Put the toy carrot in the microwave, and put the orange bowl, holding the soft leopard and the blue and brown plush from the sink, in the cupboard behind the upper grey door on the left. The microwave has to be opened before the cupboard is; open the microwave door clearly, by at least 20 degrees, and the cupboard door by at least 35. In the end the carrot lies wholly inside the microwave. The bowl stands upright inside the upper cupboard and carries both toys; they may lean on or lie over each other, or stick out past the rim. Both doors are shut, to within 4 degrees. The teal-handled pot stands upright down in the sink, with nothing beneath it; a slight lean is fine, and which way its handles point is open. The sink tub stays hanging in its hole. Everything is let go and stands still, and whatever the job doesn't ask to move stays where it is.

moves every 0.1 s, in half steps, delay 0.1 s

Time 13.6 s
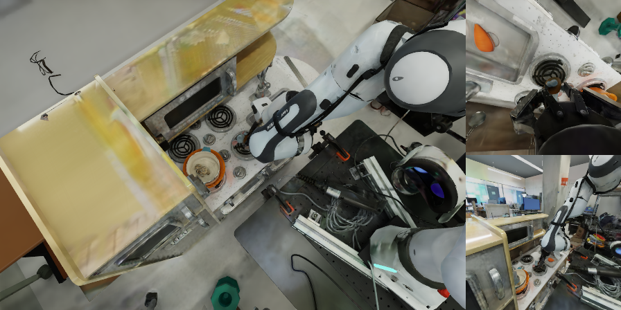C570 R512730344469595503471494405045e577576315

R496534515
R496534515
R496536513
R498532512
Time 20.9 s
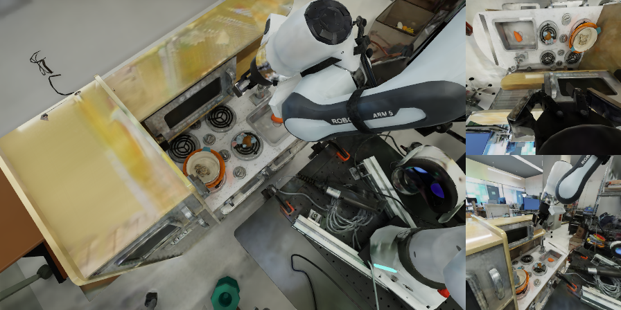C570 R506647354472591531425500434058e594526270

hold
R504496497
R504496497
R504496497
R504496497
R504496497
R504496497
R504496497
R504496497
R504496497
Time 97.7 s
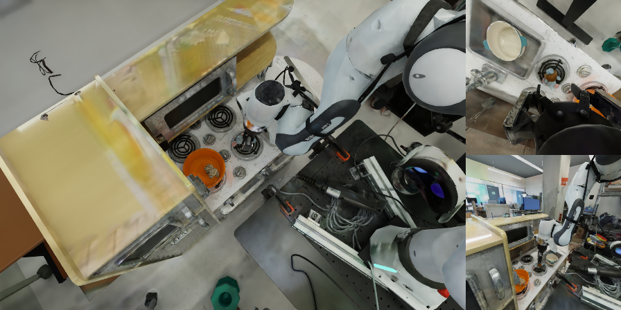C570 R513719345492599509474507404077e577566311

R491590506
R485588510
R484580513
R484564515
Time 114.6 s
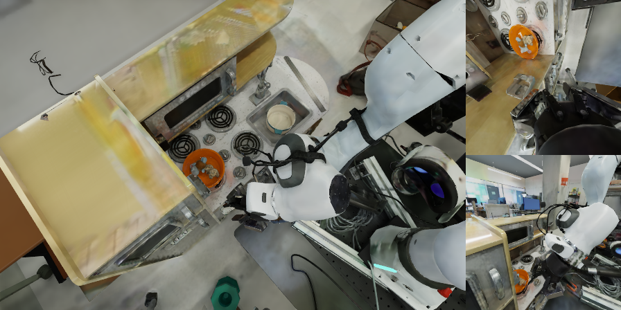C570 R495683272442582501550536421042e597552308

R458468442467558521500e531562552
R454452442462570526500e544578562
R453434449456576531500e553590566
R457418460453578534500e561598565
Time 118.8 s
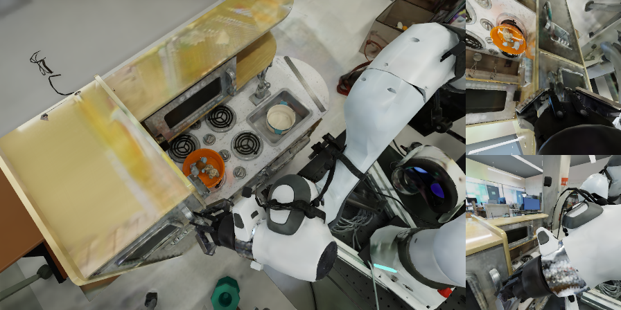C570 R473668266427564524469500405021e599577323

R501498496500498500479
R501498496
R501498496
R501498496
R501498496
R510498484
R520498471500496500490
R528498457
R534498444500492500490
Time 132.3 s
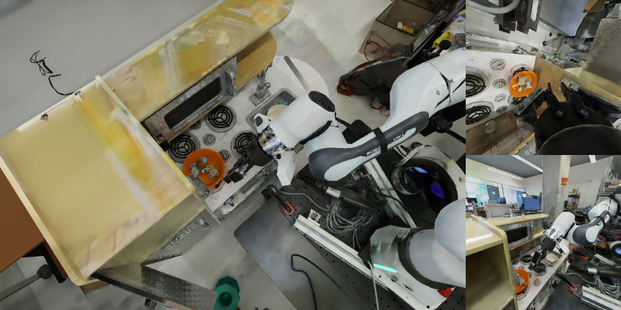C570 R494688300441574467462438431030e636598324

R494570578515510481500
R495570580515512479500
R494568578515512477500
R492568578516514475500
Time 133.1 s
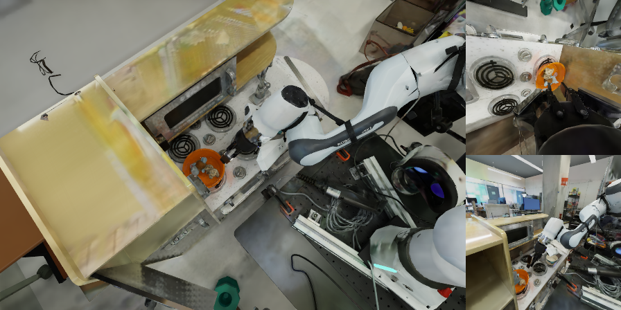C570 R491706321453587483442455432030e622599327

R491550544512510484500
R494542535510508486500
R495536529508506489500
R498528523507504491500
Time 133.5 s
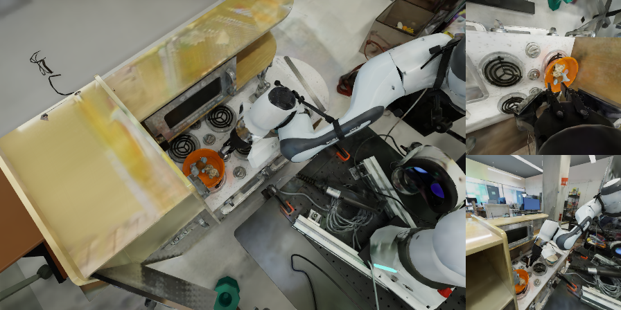C570 R489712326458590489436462433030e616599327

R499526518507504493500
R498524514507502493500
R498526512505502493500
R498526512505502493500
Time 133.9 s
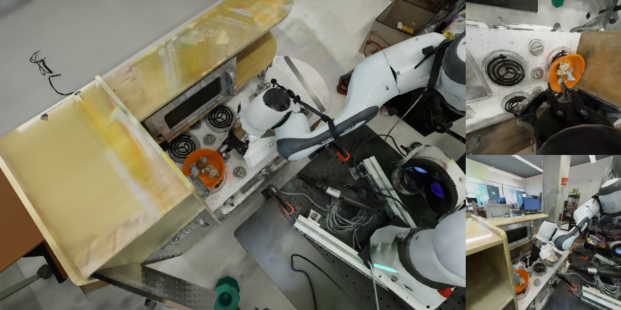C570 R489715328460592492433465435030e613599327

R496524513505502493500
R497520509505502495500
R499516504
R500512502
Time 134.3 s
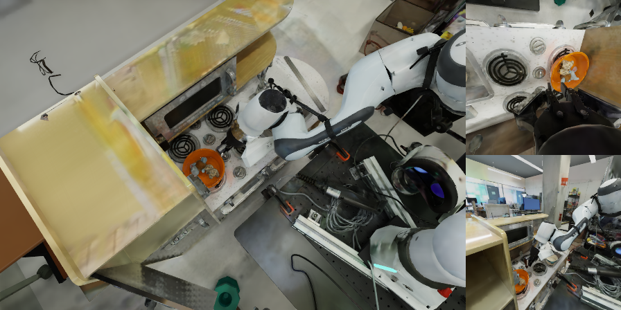C570 R488716330462592494431467435030e611600327

R502510502
R502510502
R502510502
R502508502
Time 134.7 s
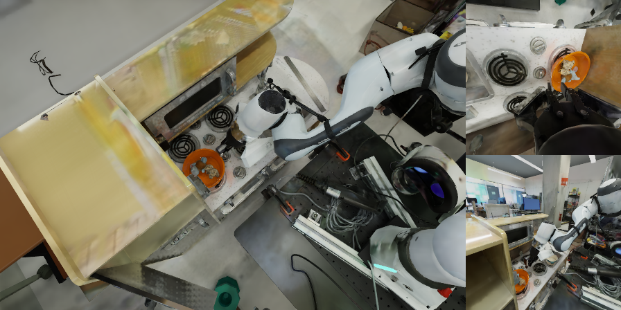C570 R488717330462592494431468435030e611600327

hold
hold
R500496502
R500494502
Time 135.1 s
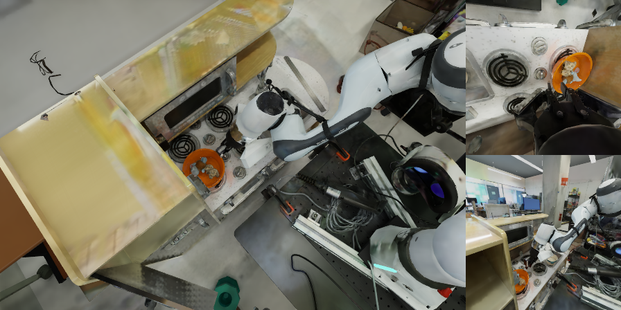C570 R488719330463593495431469435030e610600327

R502494502
R502494502
R502496500
R502498498
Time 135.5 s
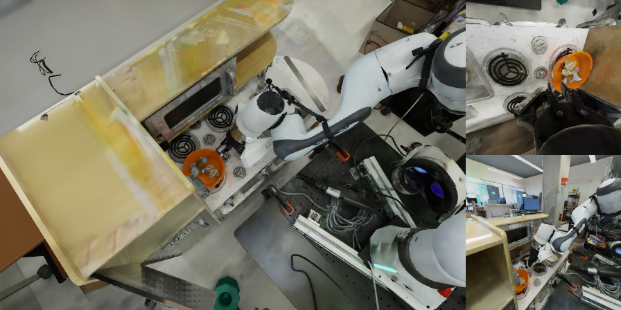C570 R488718330463593495431469435030e609599327

R501498496
R501498496
R501500496
R503500495
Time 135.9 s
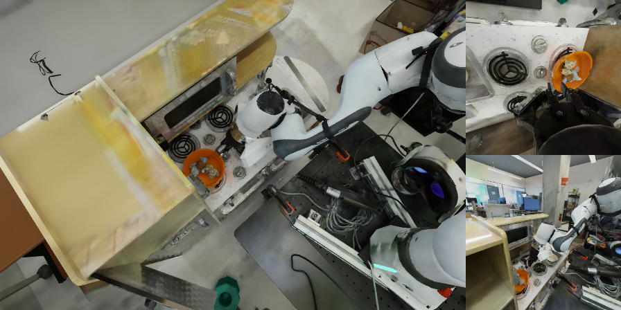C570 R488718330463593496431469434030e609599327

R503500495
R501498496
R502498498
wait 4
R496518499498500498500
R489538498
R481556497496500499500
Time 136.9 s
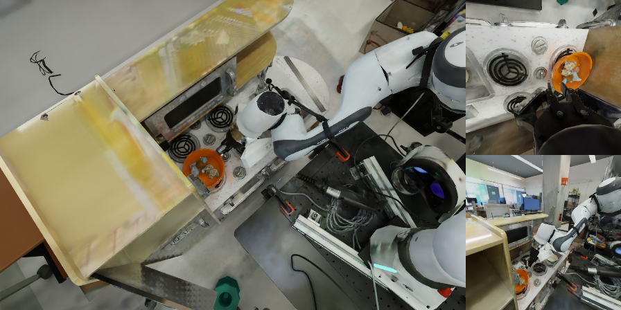C570 R489719330464593495431470434030e608599327

R469568497
R461568498
R461564498e453554495
R463556498e455546495
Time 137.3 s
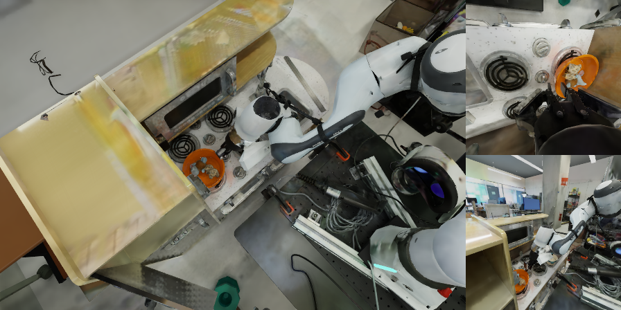C570 R487726329465593495431470435030e605602327

R468550501
R474536502
R478528501
R482522499
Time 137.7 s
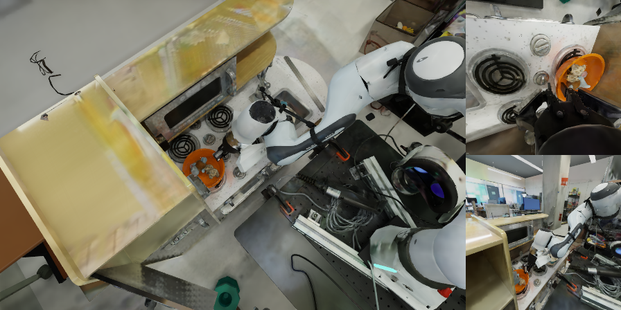C570 R485729329464593495431470434030e601604327

R486522498
R487520496
R487522494
R487520494496500501470
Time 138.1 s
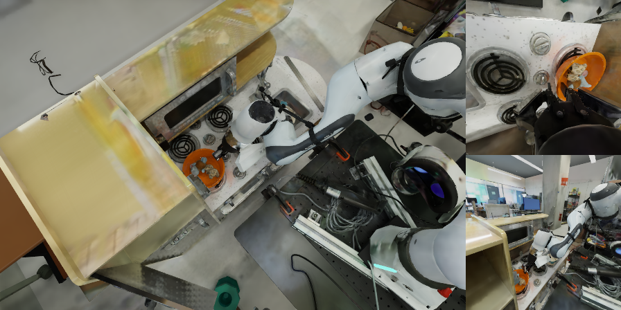C570 R485730330464593495430470435030e600606327

R489514496496498503470
R494508499498498502473
R498502502500498500483
R501498504500498500493
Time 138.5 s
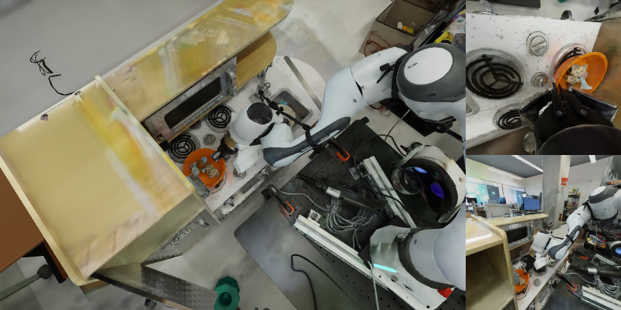C570 R483732329463593493431468435006e600608326

R503496504502498500494
R502496502502500500494
R502496500500500498494
R502496500
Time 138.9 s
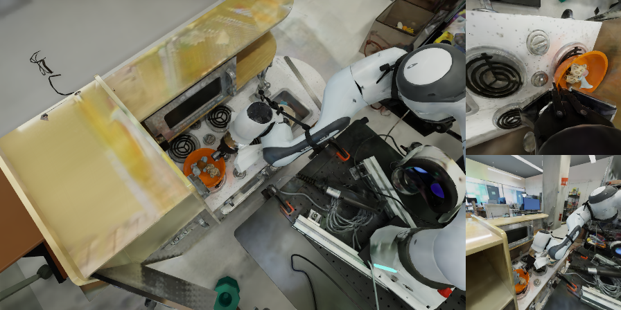C570 R483732329463593493431468435006e600608326

R502498500
R502498500
R502498500
R506478501
R511460502
R517442503
R525430504e525430504
R531432501e527428504
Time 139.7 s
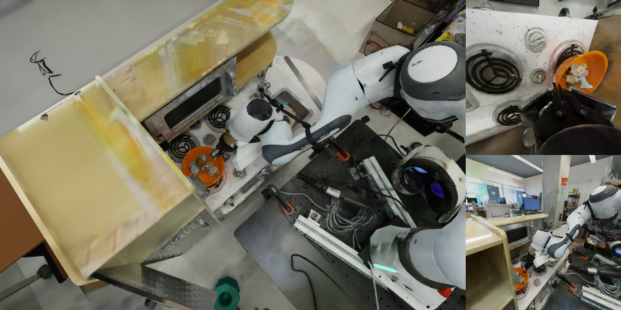C570 R482727330462592493431467436006e601606327

R534438499
R530454495
R527472492
R523484492
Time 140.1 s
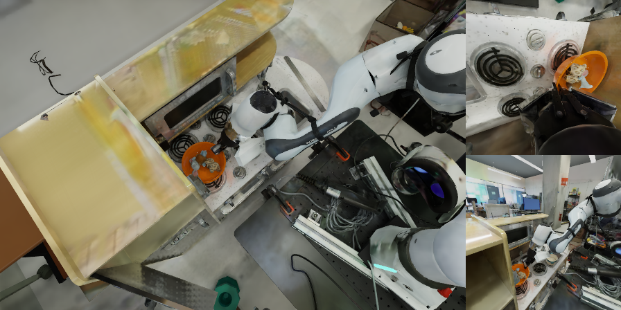C570 R484721331462592493431467435006e603601327

R519488493
R515490494
R515490496
R514490498
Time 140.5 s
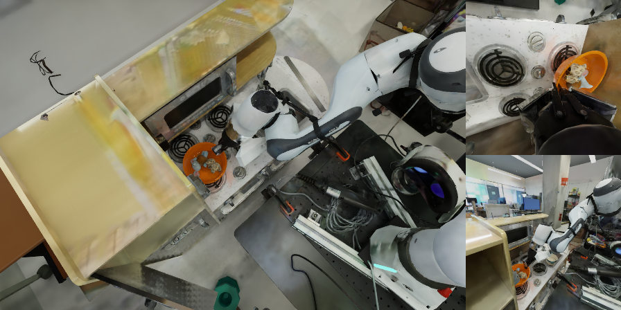C570 R485720330463593493431467435006e604599327

R510492498
R506494499
hold
hold
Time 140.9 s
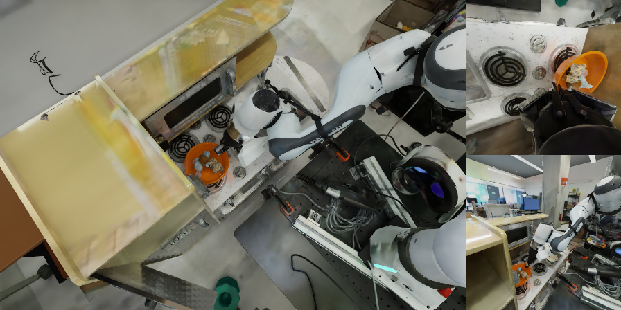C570 R487719330464593493431469435006e605597327

hold
R496502501
R496502501
R496502501
R496502501
R496502501
R496502501
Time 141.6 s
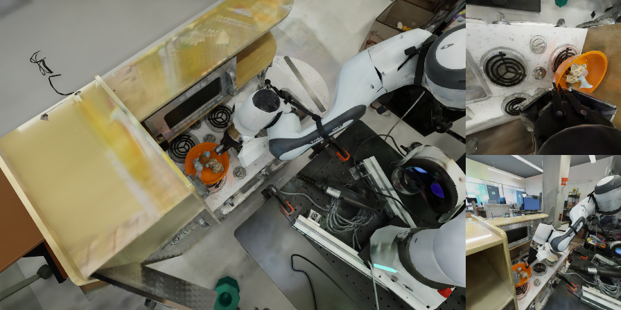C570 R487719330464593493431468435006e605597327

R496502501
R514482496500502502494
R529462489500504500494
R554434481502506500494
R575410478502506500494
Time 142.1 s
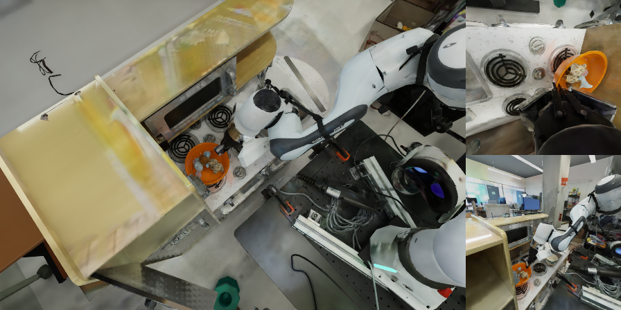C570 R488716329464593492429467437006e608594327

R591394475504506497494
R601388472506506497494
R602388466506506497494
R603390461505508495494
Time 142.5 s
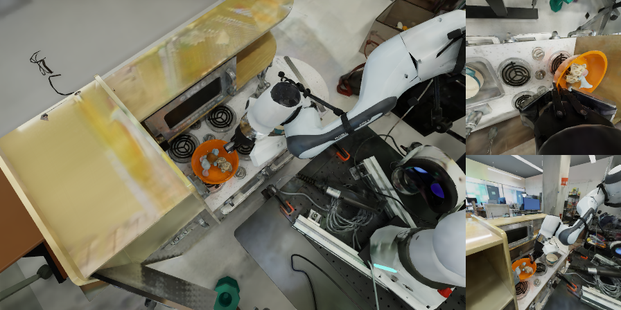C570 R499702326464593494427467440006e618581324

R597396448504506497494
R591400437504506499494e574382433
R577414425503506504494e563398435
R564426419501504506494
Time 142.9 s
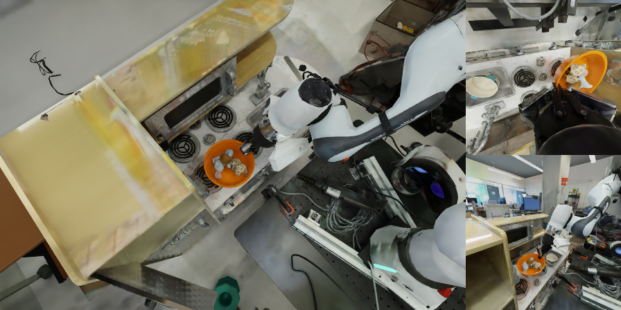C570 R511689318465593496424469443006e628567317

R548440430503502508494
R538444431504502510494
R531444430504502512494
R526448437504502512494
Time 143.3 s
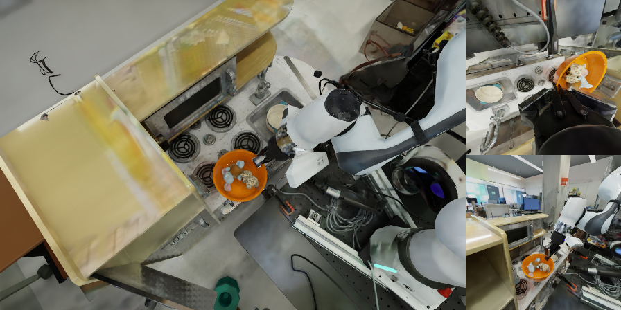C570 R518682306463593495423466445006e634558311

R519458430504500512494
R510468423504498512494
R501474427504498512494
R486486425502496512494
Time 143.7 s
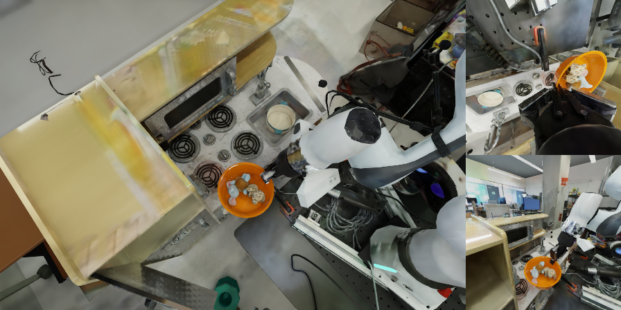C570 R521680295461592496424465446006e635554307

R474496425500496512494
R467502432500496510494
R458510428500494510494
R451514423498494511494
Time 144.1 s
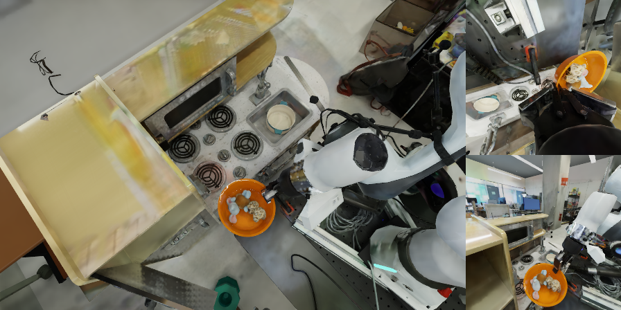C570 R520681283460592496425465444006e633556310

R452514427496496511494
R447518423494500513494
R441520422492502513494
R442518428490504514494
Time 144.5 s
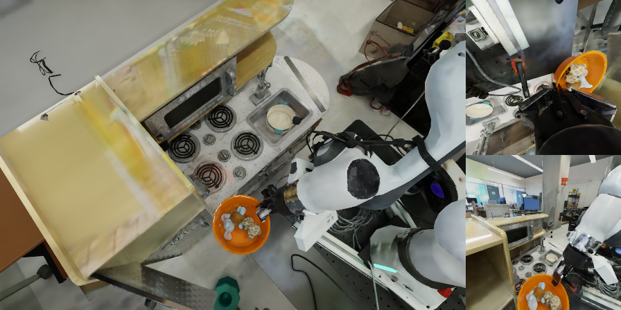C570 R517684273459591495426464444006e628562315

R428518430486514516494
R413518439485522521494
R420512456487520518494
R415512461483524519494
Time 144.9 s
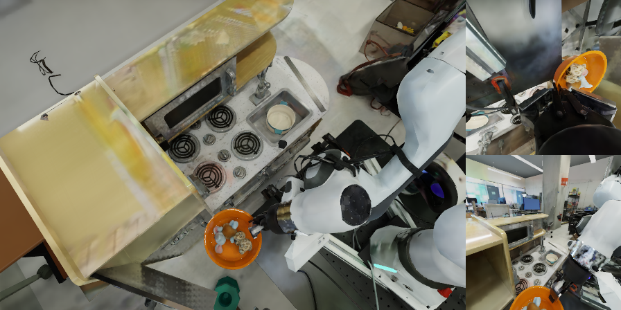C570 R511687263455589496423459450006e622573321

R411512464483530521494
R403512465481536521494
R397514462481540521494
R388512469483540519494
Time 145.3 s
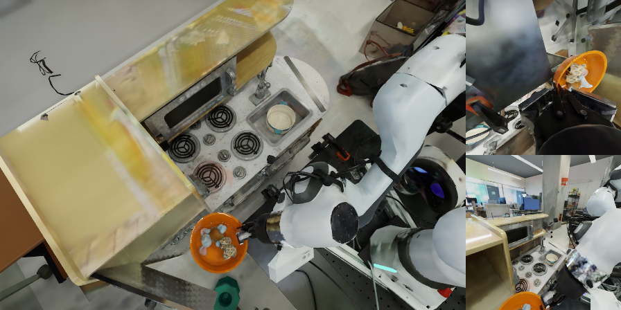C570 R501690258448586499419451467006e616588326

R379510479485540519494e421612511
R378504499490538514494e417586503
R377496518496536511494
R378488534501532508494
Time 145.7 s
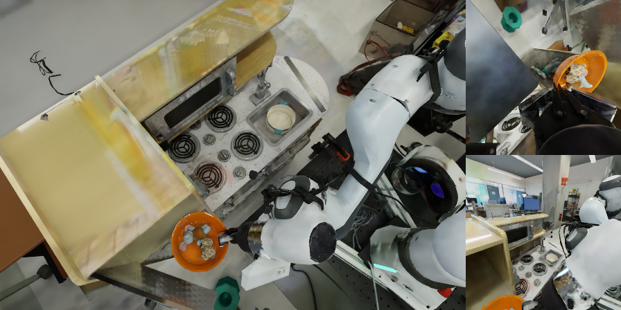C570 R488692257446584507417447486006e605599327

R381482541503530506494
R388484544502530502494
R392486544502528500494
R393488541502528500494
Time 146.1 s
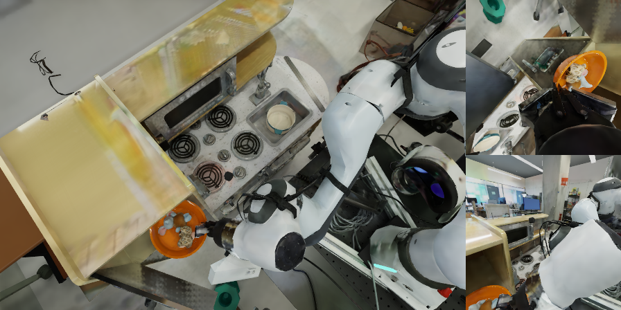C570 R475691263446583517416446494006e596602326

R399492538502528500494
R421494527500522500494e438512481
R431498523498518498494e444508481
R439498524498516498494
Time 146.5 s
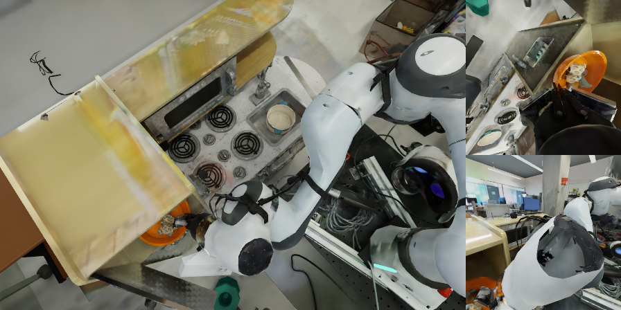C570 R462689269450582526415447504006e585603323

R444496527500516498494
R449496524500514500494
R456502517500512500494
R464508514498510500494
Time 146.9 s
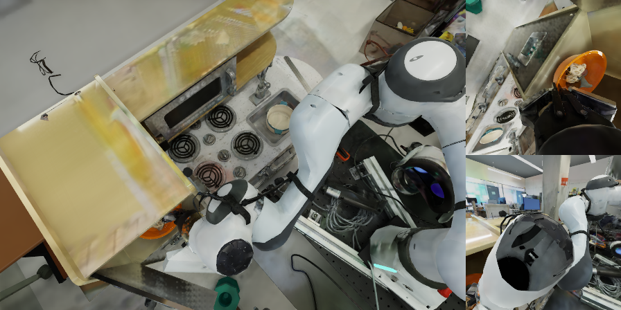C570 R456689272452582531415448508006e580603321

R469510511498510500494
R477516508496508501494
R483520505496506499494
R486522502e487512494
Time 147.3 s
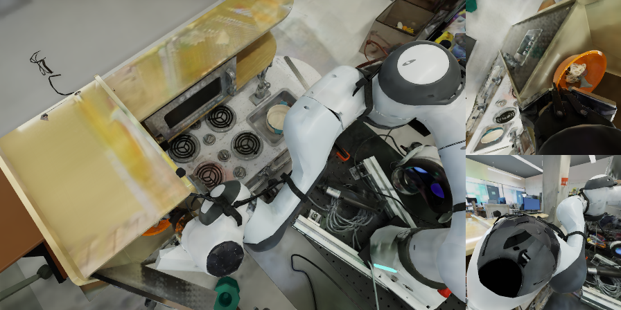C570 R454690273453582532415448510006e577603320

R488520502e489510496
R490516502
R490512502
R490510502
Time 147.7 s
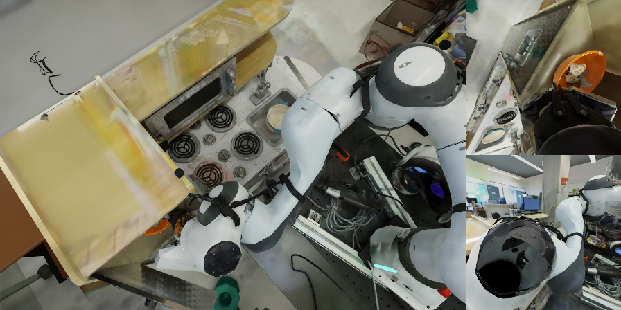C570 R454691273454583532415448511006e576604320

R490512502498500500514
R490510500
R491508497496500501508
R495506497
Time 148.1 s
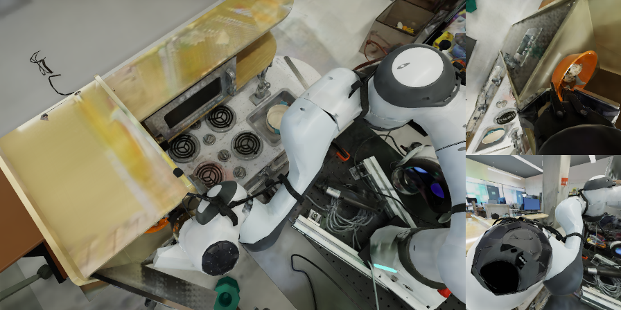C570 R453692274454583533415448512020e576604319

R497506496
R500504498498498500505
R500500500500498500512
R500498500500498500511
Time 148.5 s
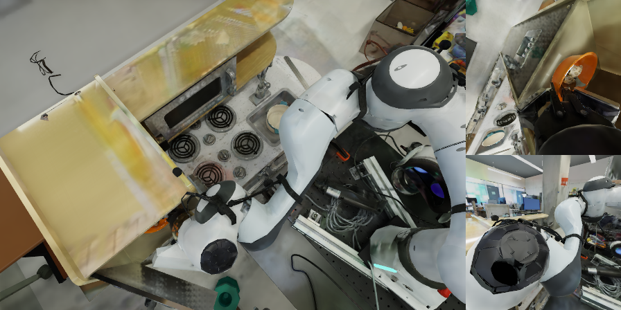C570 R452693273454583531415448512021e576605319

R500496502500500500505
R502496502
hold
hold
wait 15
